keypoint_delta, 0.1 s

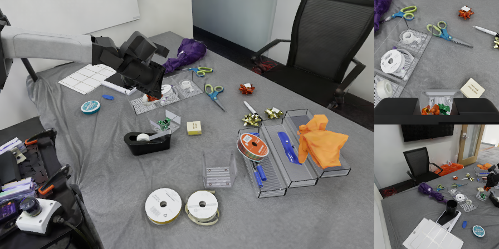R -131 474 678, 44 72 54, 75 3 -66, 9. Camera 624, -4 67 74, 100 6 0

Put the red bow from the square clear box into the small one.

R521531515514493499506492504
